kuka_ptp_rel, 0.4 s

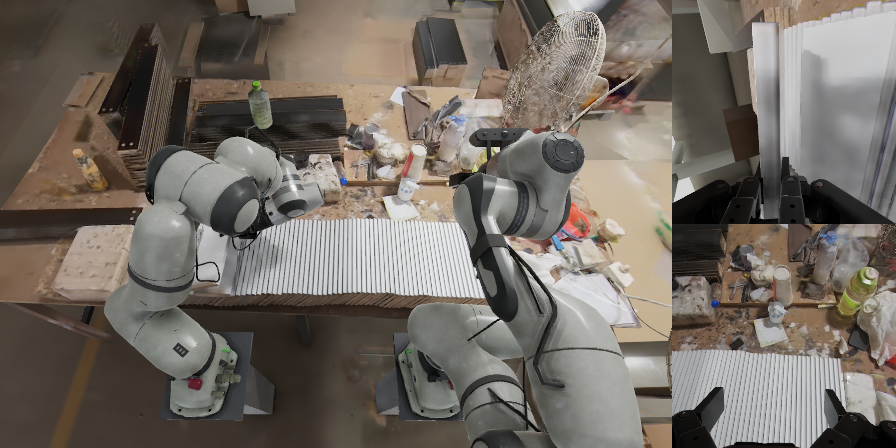R joints -4 -63 -7 -160 -2 126 -10, 351 -388 538, 49 0 -87, 1 -100 0, 88. L joints -34 31 4 -124 40 94 -62, 372 314 222, -23 90 -38, -9 -41 -91, 15. Camera -191 -33 1255, 51 -1 -86, 0 -100 2

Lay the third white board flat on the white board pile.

L: PTP_REL {A1 0.22, A2 2.99, A3 -0.05, A4 1.10, A5 -0.16, A6 2.02, A7 -1.86}
L: GRIP(45.2)
